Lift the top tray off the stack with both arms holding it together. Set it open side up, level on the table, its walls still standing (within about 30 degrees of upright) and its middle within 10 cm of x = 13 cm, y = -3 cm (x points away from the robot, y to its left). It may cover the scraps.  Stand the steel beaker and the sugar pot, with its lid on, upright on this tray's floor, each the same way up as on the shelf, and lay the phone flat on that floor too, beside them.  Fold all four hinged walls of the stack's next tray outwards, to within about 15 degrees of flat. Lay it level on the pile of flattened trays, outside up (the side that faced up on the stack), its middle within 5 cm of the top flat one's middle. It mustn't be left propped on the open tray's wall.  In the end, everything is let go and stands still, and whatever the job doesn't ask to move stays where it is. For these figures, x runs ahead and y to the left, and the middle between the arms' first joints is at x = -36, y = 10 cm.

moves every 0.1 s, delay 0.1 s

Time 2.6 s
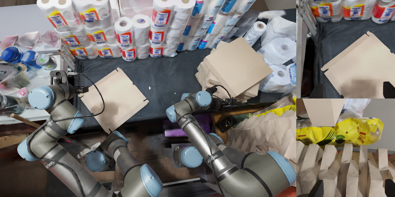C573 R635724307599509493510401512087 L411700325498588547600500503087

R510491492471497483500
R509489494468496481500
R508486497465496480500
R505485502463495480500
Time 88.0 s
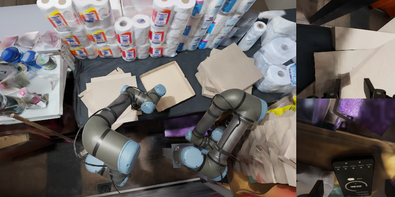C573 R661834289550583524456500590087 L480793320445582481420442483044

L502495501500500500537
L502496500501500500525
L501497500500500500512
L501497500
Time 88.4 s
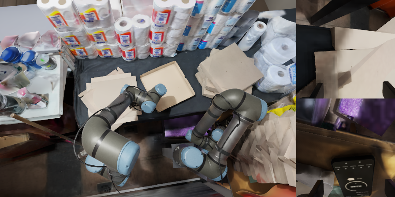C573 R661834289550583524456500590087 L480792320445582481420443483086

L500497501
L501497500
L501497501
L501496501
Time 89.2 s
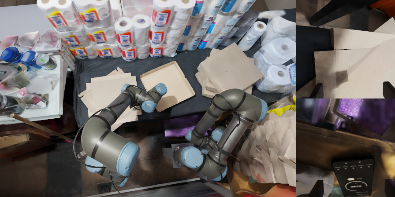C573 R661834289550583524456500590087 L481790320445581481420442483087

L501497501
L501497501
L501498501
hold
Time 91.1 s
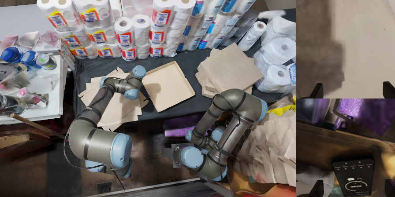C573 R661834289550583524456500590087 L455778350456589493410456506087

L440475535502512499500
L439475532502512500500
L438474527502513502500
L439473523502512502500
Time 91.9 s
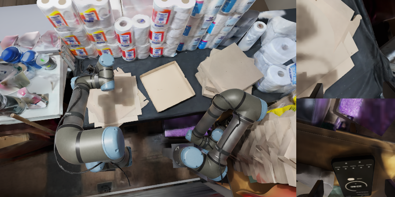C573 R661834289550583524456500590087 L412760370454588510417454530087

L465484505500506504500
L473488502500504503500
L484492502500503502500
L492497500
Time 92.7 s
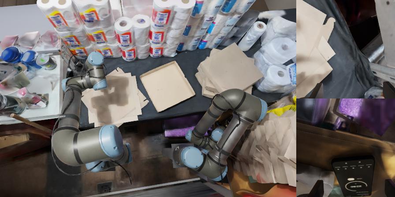C573 R661834289550583524456500590087 L399754372451586514422450536087

L499500500
L497499501499502501500
L494497502498505503500
L490494504497508504500
L487492505496510506500
L484491506495512507500
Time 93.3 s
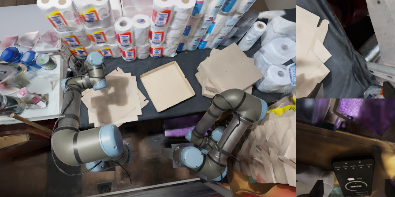C573 R661834289550583524456500590087 L396753372449585515426448543087

L482489506494514509500
L480487506492515509500
L478486506491516510500
L477485506490517511500
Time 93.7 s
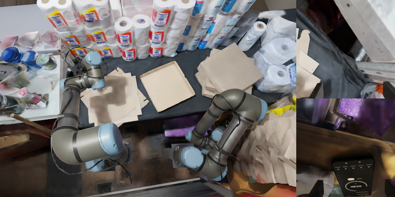C573 R661834289550583524456500590087 L390748374443580518441445560087

L476484506489517512500
L475483505488518513500
L474482505487517513500
L474482503486517514500
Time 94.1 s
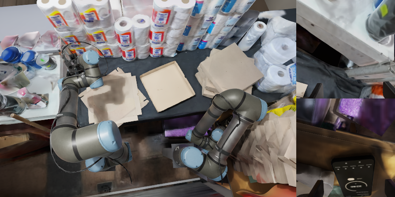C573 R661834289550583524456500590087 L381742376435573520465448578087

L475482502485516514500
L475481501485516514500
L476481501484515513500
L477482500484514512500
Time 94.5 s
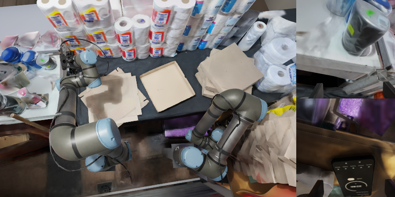C573 R661834289550583524456500590087 L371735377427565522491460591087

L479482499484512512500
L480483498485511511500
L482484498486510510500
L483486498487509509500
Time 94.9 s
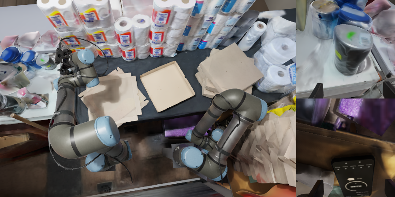C573 R661834289550583524456500590087 L364729376422558521511479597087

L486488498488507508500
L488490498490506507500
L490492498492505506500
L493494498494503504500
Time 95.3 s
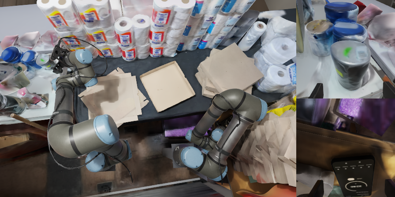C573 R661834289550583524456500590087 L359724375418553521521495598087

L496498499496502502500
hold
hold
hold
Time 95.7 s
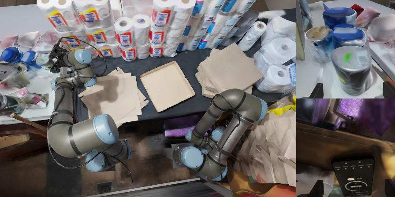C573 R661834289550583524456500590087 L357723375417552520524500597087

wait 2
R501505502 L496504503
R503511504 L492507506
R504512504 L490507506
R506511504 L492504504
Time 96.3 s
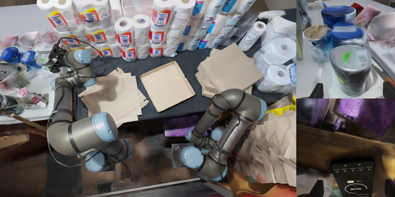C573 R662836289550583524456500590087 L356725376417552520524500597087

R507511504 L494503502
R508514505 L494503502
R508515504 L493503502
R508514504 L493503503
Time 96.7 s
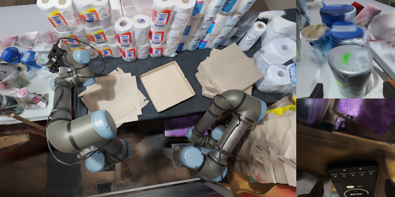C573 R664840291550583524456500590087 L353726376417552520524500597087

R506511503 L495501502
R503507502 L492503503
R502505501 L489505503
R503505501 L486508504
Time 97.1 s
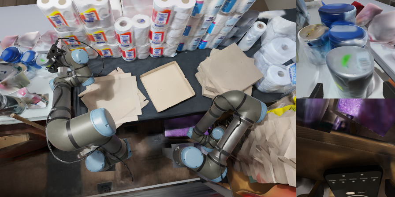C573 R666844292550583524456500590087 L351728377417552520524500597087

R503505501 L486507504
R502504501 L490504503
R500502500 L490504503
L490505503
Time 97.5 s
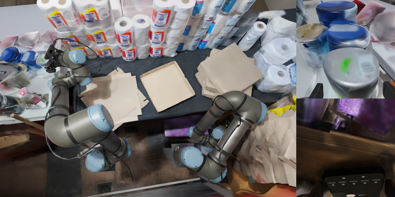C573 R667845292550583524456500590087 L347730378417552520524500597087

L486508504
L486508504
L490505503
L493503502
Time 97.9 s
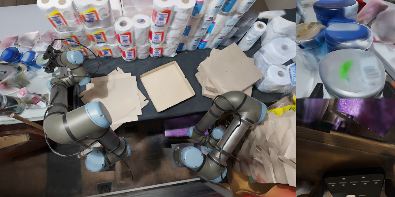C573 R667845292550583524456500590087 L342733379417552520524500597087

L494502502
L495501501
L498500501
R500500500500500500460 L500498501500500501460
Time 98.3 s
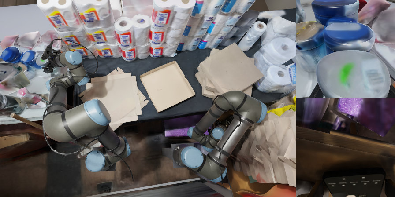C573 R667845292550583524456500590087 L340734380417552520524500597087

R500500500500500500460 L500498501500500501460
R500500500500500500460 L500498500500500500460
R500500500500500500460 L500499500500500500460
R498496499500500500460 L500496500500500500460
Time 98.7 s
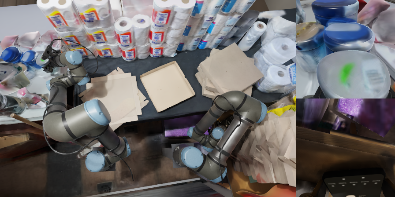C573 R667845292550583524456500590082 L340734380417552520524500597078

R497493498500500500460 L500493500500500501460
R498492499 L500488500
R501493501 L500484500
R501494502 L500481500
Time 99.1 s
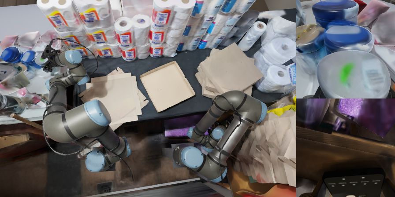C573 R666844292550583524456500590082 L340732380417552520524501597078

R501495501 L500482500
R501496501 L500482500
R500493500 L500488500
R499490499 L500494500
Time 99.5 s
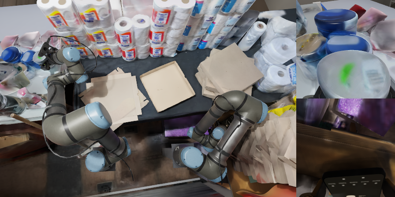C573 R666842292550583524456500590082 L340726380417552520524501597078

R494488500498502504490
R491489501496504508490
R488488503495505511490
R488489502496505511490
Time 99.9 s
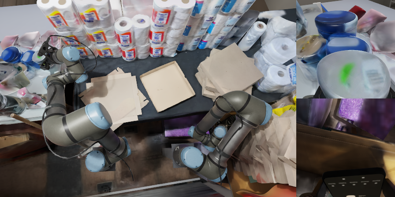C573 R664839292545587520459500591082 L340726380417551520524501597078

R489489503496505511490
R490491502496504510490
R493491502497504508490
R493493502498503507490
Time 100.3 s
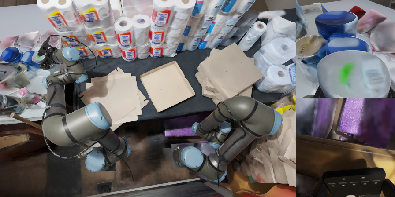C573 R659835292533593512464501593082 L340725380417551520524501597078

R494493502498503507490
R494493502498503507490
R495493502498503506490
R496494502499503505490
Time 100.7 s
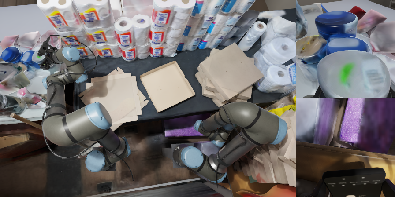C573 R656833292525596508467500595082 L340725380417551520524500597078

R497495502499502504490
R498496502499502503490
R497496502499502503490
R497496502500502503490
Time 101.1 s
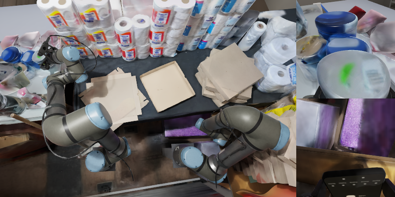C573 R655832292520598506470501595082 L340725380417551520524500597078

R497496502500501503490
R499496502500501503490
R499496502499501503490
R499496502
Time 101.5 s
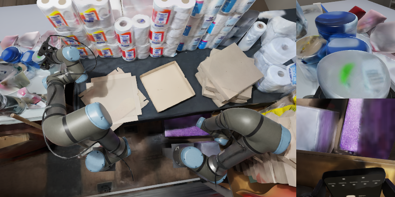C573 R654831293516599505471500596082 L340725380417551520524500597078

R499497502499501502490
R499497502
R499497502500502502490
R499497501500501502490
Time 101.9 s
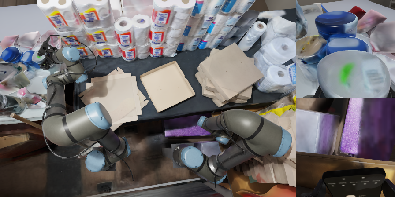C573 R653830293513599503473501596082 L340725380417551520524500597078

R498497501500501503490
R499497501
R499497502500501502490
R499497501499501502490
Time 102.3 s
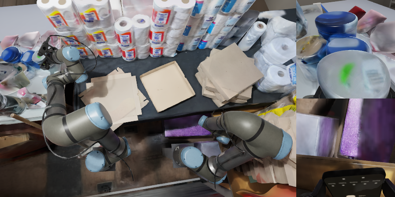C573 R652830293510599503473500596082 L340725380417551520524500597078

R499497502499502502490
R499497501
R500498502
R501498501
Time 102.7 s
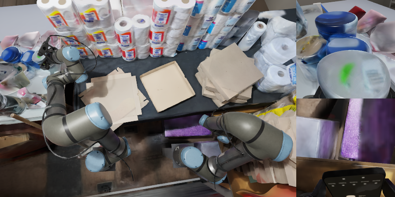C573 R651829293508600501475501597082 L340725380417551520524500597078

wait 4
R499497502
R494490505501502501490
R487480510501505502490
R479470513501508502490
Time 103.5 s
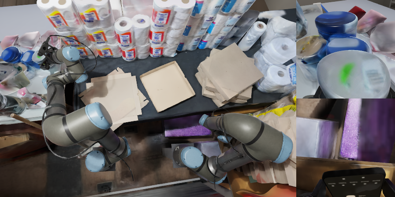C573 R650826294508600502477500597082 L340725380417551520524500597078

R472462513501511502490
R466456512502512503490
R460452508502514504490
R455450503501515504490
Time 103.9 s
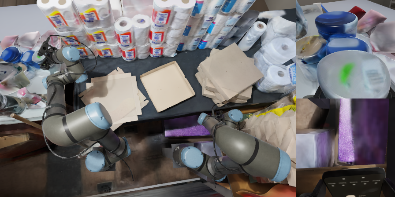C573 R640812299505600503490498599082 L340725380417551520524500597078

R451451495500517504490
R450454488500517504490
R451458481500517504490
R454463475499516503490
